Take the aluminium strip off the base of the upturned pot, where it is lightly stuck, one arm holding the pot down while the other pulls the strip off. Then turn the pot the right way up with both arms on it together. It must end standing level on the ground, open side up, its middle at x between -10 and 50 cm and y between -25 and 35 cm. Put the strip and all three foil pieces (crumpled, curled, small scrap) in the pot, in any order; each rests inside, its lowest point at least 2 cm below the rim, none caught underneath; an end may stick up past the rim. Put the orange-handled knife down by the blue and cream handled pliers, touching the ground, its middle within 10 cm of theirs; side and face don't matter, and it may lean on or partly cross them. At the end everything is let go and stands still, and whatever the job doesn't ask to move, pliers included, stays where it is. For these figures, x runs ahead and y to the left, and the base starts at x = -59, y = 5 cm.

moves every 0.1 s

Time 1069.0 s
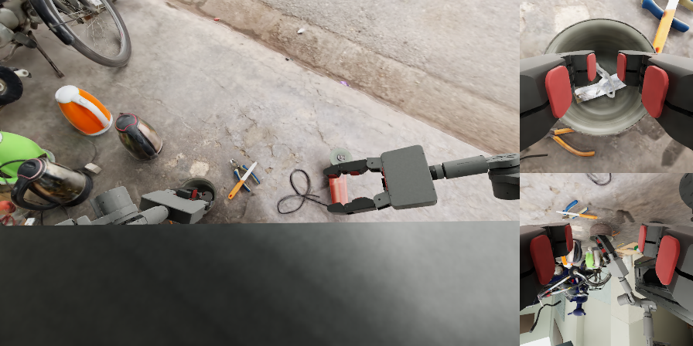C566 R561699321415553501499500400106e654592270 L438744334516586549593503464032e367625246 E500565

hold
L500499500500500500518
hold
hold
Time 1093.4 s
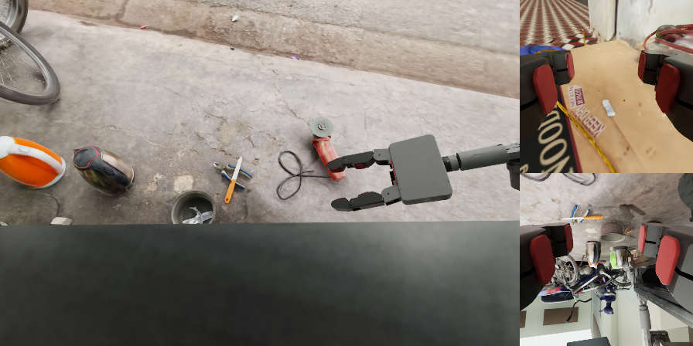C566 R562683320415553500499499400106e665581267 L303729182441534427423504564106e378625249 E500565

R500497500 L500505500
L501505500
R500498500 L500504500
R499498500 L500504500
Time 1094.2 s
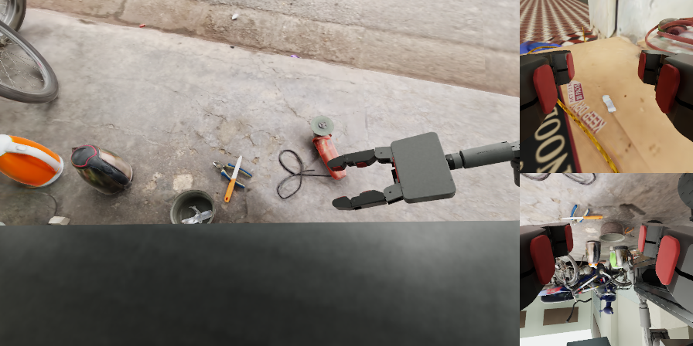C566 R560681323415553499501499400106e665580270 L304730181442534426422504563106e377626249 E500565

L500504500
L500505500e500504500
L500503500
hold
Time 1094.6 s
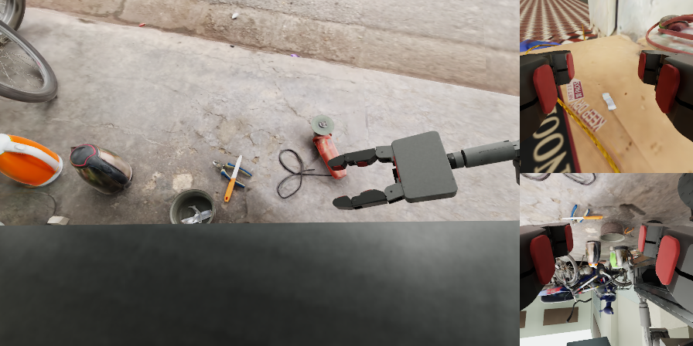C566 R560679323415553499501499400106e665579270 L304729181442535426422504563106e377625249 E500565

hold
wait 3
L500501501
L500502503
L500502503
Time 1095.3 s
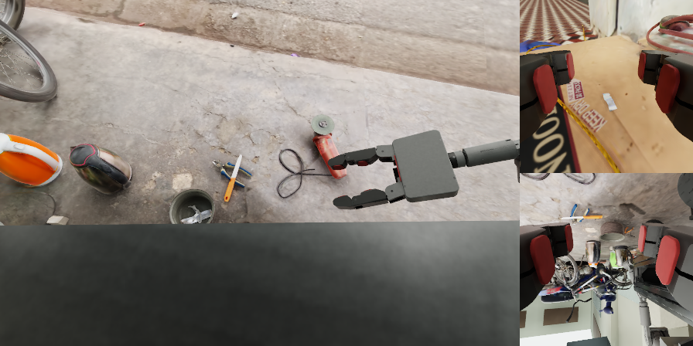C566 R560678323415553499501499400106e666578270 L304729180442534426422504563106e377625249 E500565

L500503503500499500500e499502502
L500502504e498499502
L500502504
L500503503
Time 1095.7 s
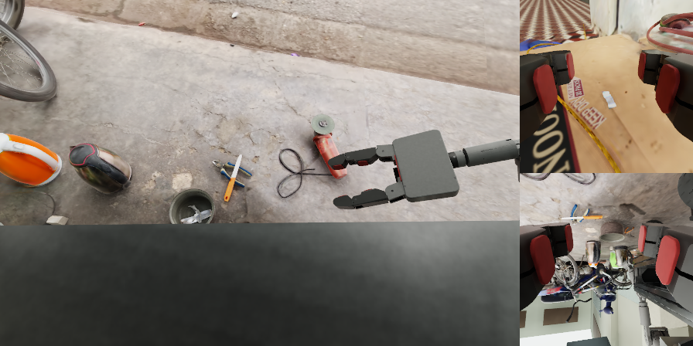C566 R562679321415553499501499400106e668579267 L306730179443534425422504562106e379626248 E500565

L500503503
L500503503500499500500e499502502
L500502503
L500502503
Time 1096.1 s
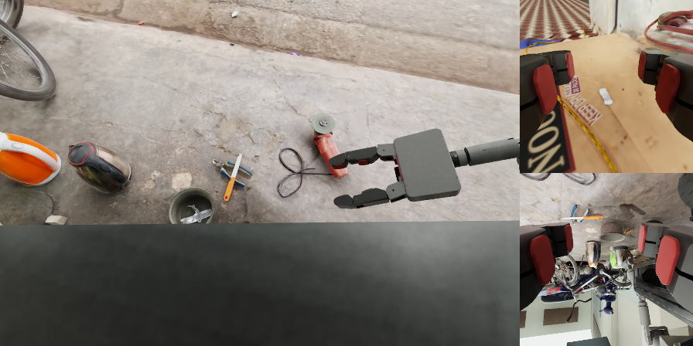C566 R562678321415553499501499400106e668579267 L305729181443534425421504562106e378626248 E500565

L500503503
L500503504499499500500
L500503504
L500502503
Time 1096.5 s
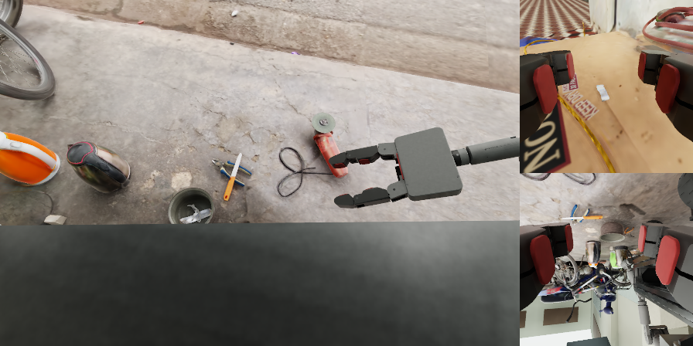C566 R562674323415553500499499400106e668575267 L303726188443535426422504562106e377623254 E500565

L500503502500499500500
L500503502
L500503502e499506502
L500504501
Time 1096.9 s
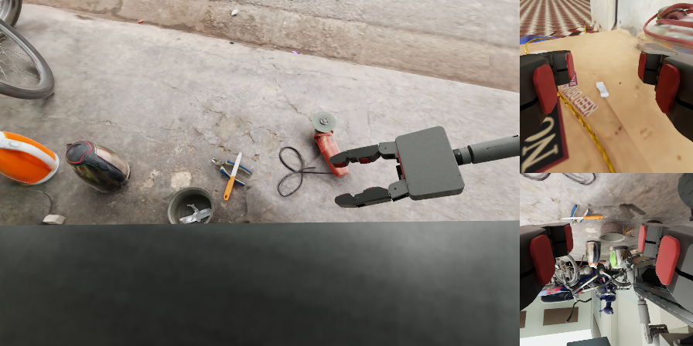C566 R562673323415553500499499400106e668575267 L304726188444535425421504561106e377623254 E500565

L500503500
L500503500
L500503500
L500503500e500506501
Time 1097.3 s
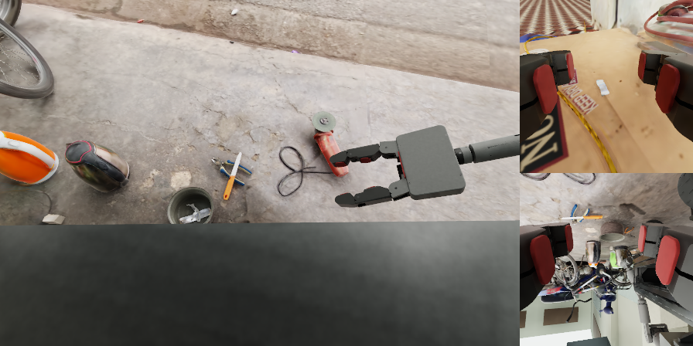C566 R563670320415553500500499400106e670573264 L306725184444535425421504561106e378622250 E500565

L500503500
L500502500
L500502500
L500502500
L500502500
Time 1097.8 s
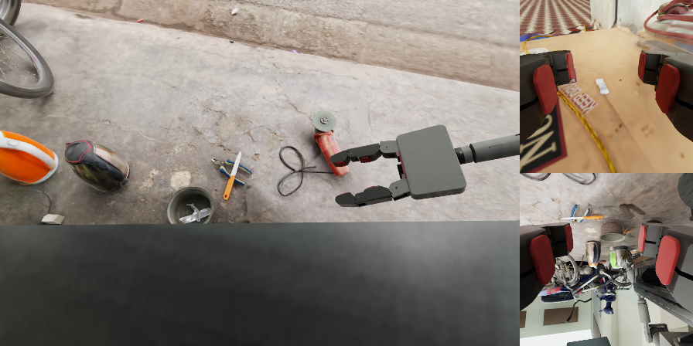C566 R563670320415553500500499400106e670573264 L306725184444535425421504561106e378622250 E500565

L500502500
L499503500e500506501
L499503500e500506501
L500503499
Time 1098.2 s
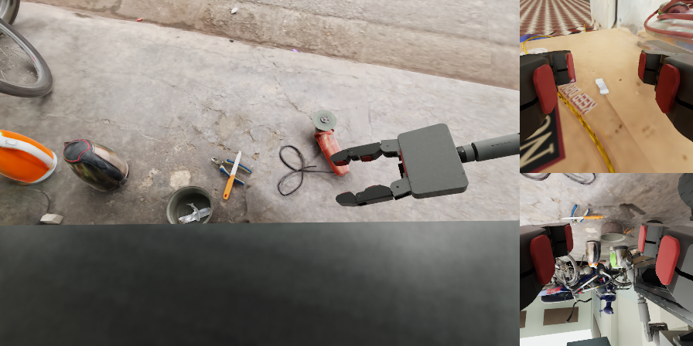C566 R563668320415553500500499400106e671572264 L305724184444534425421505561106e378621250 E500565

L500500500
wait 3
L501501500500500500460
L502501500500500500460
L502501501500500500515
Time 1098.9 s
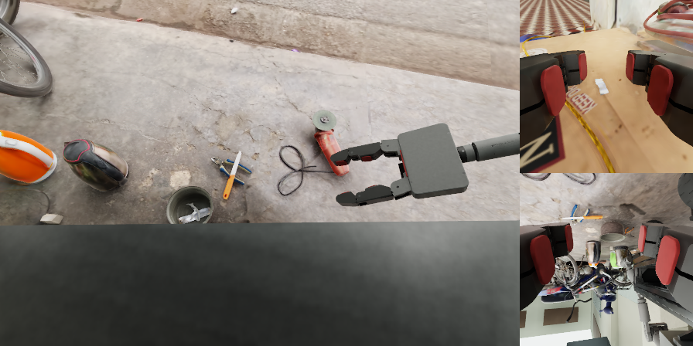C566 R563668320415553500500499400106e671572264 L305724184444534425421505561065e378621250 E500565

L502502501500500500494
L503502501500500500507
L503502501500500500506
L501502501
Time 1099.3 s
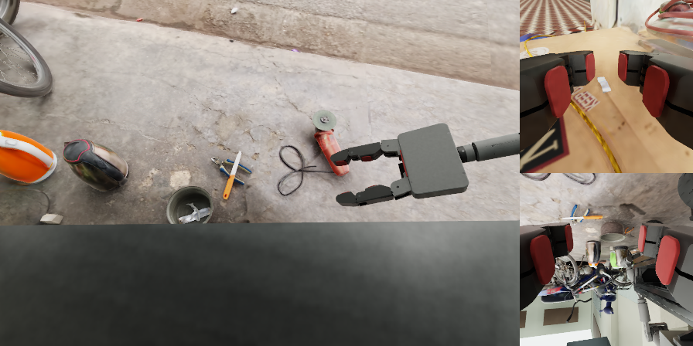C566 R563668320415553500500499400106e671572264 L306724184444534425421505561056e379622251 E500565

L500501500500500500517
hold
L500501500500500500511
hold
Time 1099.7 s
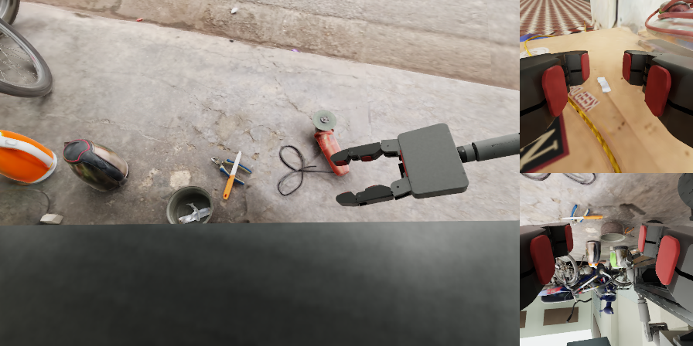C566 R563668320415553500500499400106e671572263 L306724184444534425421505561063e379622251 E500565

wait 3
L501501501
L502501502
L503501501
L504502502499499501500
L504502502
L502502502
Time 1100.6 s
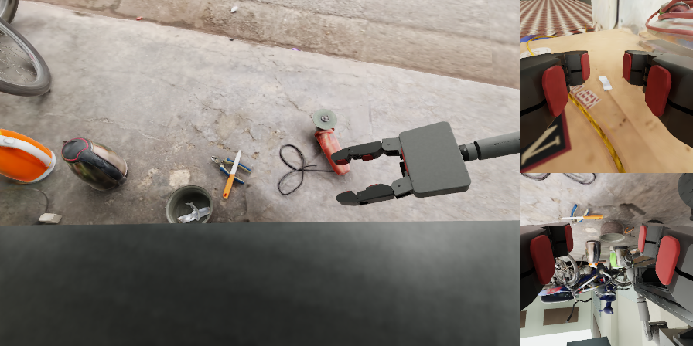C566 R559669320415553500500499400106e667573263 L303725185444533424421505561063e375624252 E500565

hold
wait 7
L501502502500500500490
L502502503500500500490
L503502503500500500509
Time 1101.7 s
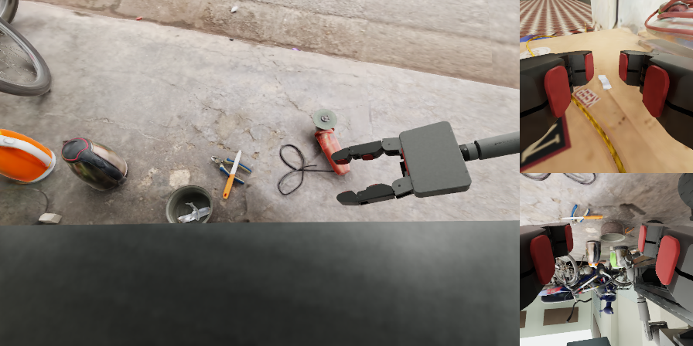C566 R559668320415553500500499400106e667573263 L303725185443533424421505561046e376624252 E500565

L506503506
L504501505500500500510
L502501504
L503502503500500500511
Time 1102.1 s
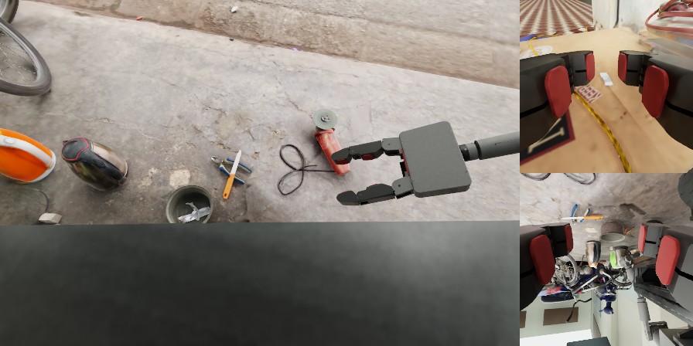C566 R559668320415553500500499400106e667573263 L305725186444533424421505561050e376624253 E500565

L503502504
L503502504
L502503504500500500506
L501502502
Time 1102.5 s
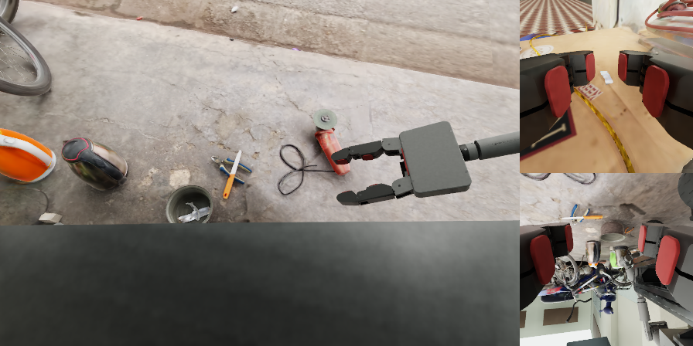C566 R559668320415553500500499400106e667573263 L305725187443533424421505561047e377624253 E500565

L501502502500500500507
L501502501
L501502501
L500502501
L500502501
L501502501
L501502501
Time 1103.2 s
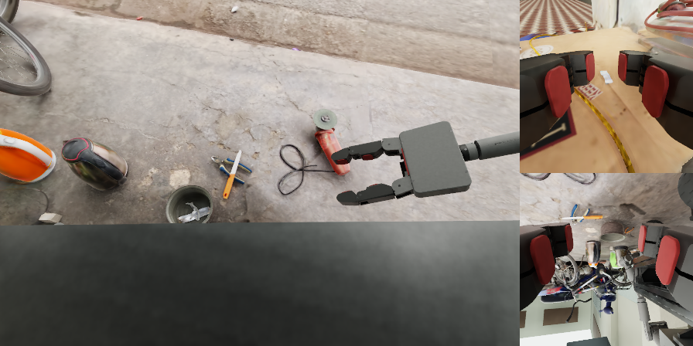C566 R559668320415553500500499400106e667573263 L305725187443533424421505561049e377624253 E500565

L501503501500500500460
L500504500501500500460
L499504498500500500494
L499503499
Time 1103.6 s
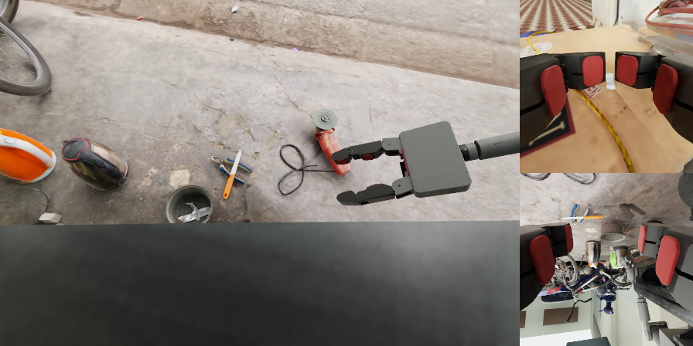C566 R559668320415553500500499400106e667573263 L305726187443533425421504561002e377624253 E500565

L500503500
L500503500500500499500
L500503500
L500502501
L501502501
L501502501
L500500500
hold
L500500500
L500499500
hold
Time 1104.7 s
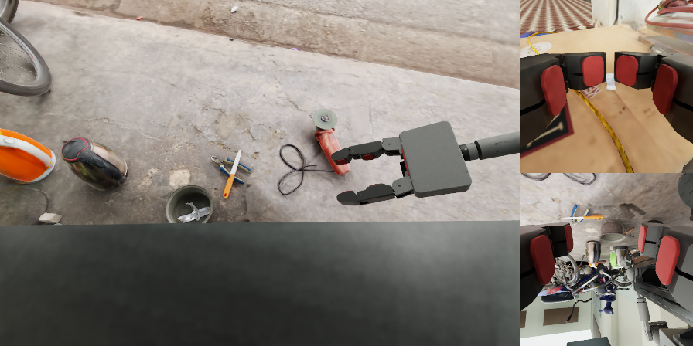C566 R559668320415553500500499400106e667573263 L305726187444534425421504561002e376624253 E500565

hold
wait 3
L500499500
L500497500
L500496500
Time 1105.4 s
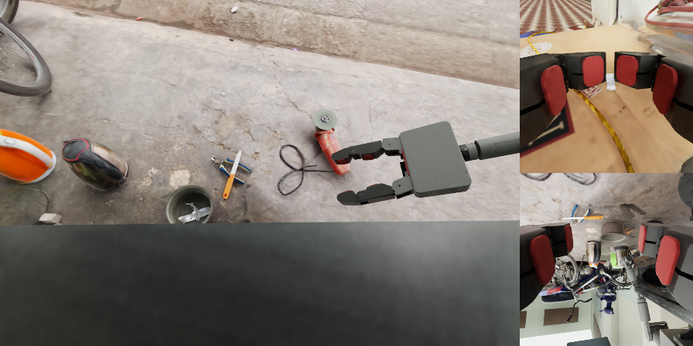C566 R560669321415553500499499400106e667573263 L305726187444534425421505561002e376623253 E500565

L500494500e500495503
L500494500e499497506
L499493501
L500494499
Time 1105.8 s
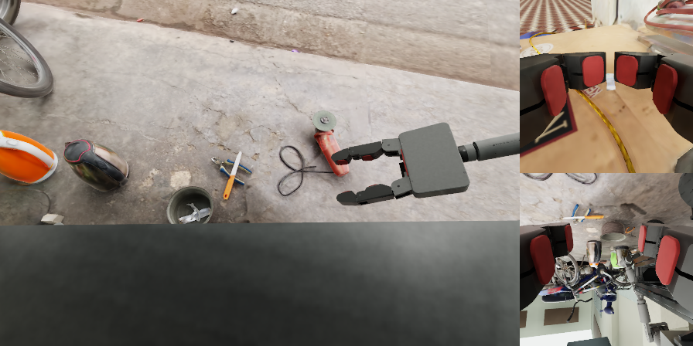C566 R564668320415553500499499400106e671572263 L310725187444535425421506561002e380621255 E500565

L499497499e499502508
R501502500 L499499501e499504503
Le500505502
Le500506502
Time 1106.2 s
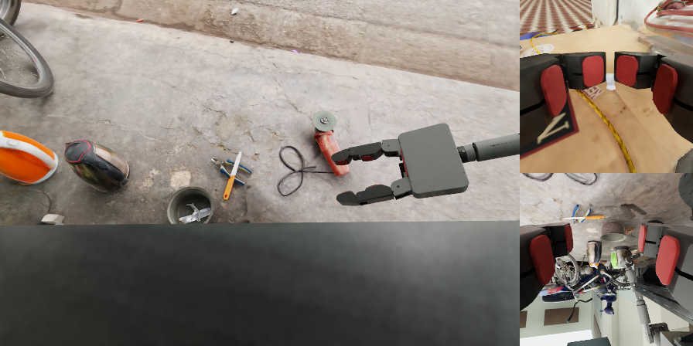C566 R564669320415553500499499400106e671572264 L310725187444535425421505561002e380620256 E500565

Le499506501
Le499506501
Le500506502
Le500506502
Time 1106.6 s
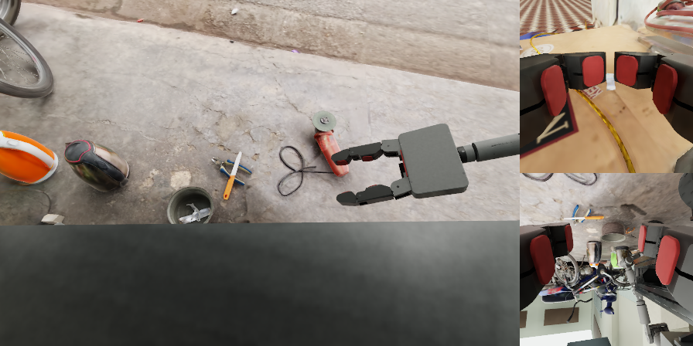C566 R564669321415553500499499400106e671572264 L310725188444535425421505561002e380620256 E500565

Le500506501
Le500506501
Le499506502
L503493505501501499498
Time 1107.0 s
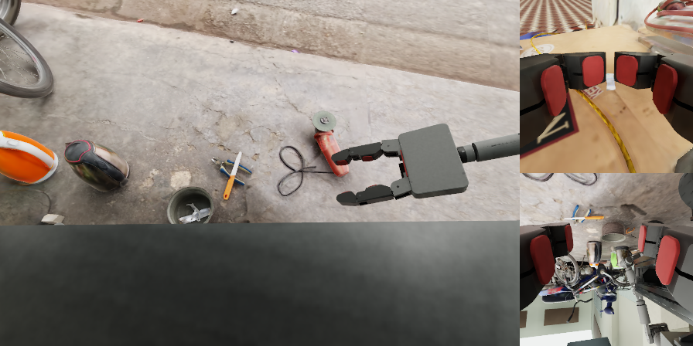C566 R564669321415553500499499400106e671572264 L310724187444535425421505561002e380619259 E500565

L505491505
L508487512503501498498
L515477522505501497498
L522467531507502495498
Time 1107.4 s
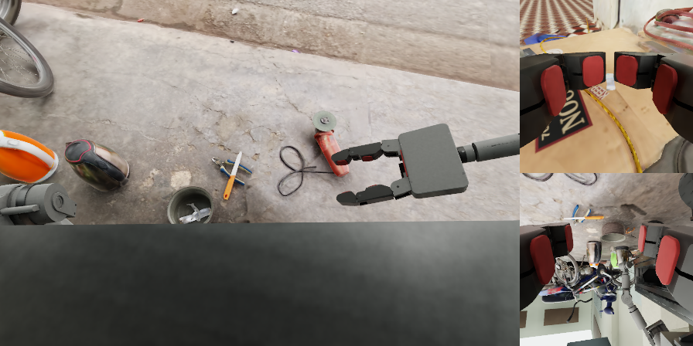C566 R564669321415553500499499400106e671572264 L316716192444540427422505562002e380605282 E500565

L526469537508502494498
L530472537509502493498
L522483528507501495498
L512491517504501497498
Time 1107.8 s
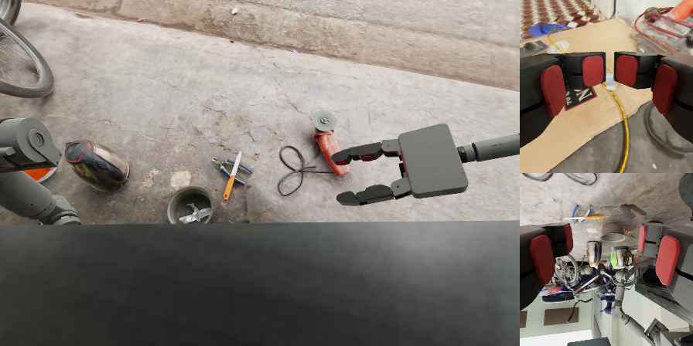C566 R564669320415553500499499400106e671572264 L326707205447552433424504565002e382584299 E500565

L509495511503500498498
L509494509503500498498e497483507
L509494510503500498498
L509494512503500497498
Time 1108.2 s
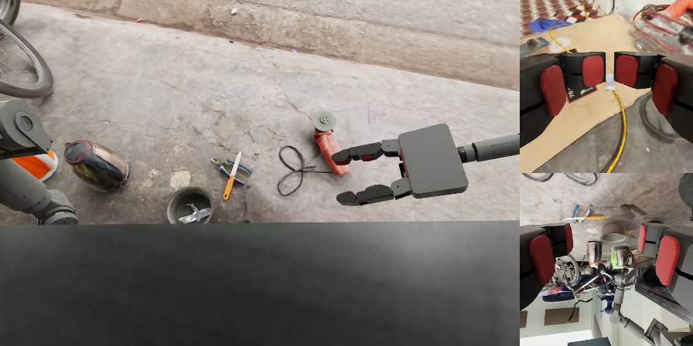C566 R564669320415553500499499400106e671572264 L329704208448556435424504565002e382578302 E500565

L509494510502500497498
L507496508
L507497508502500499498
L509496509503500498498
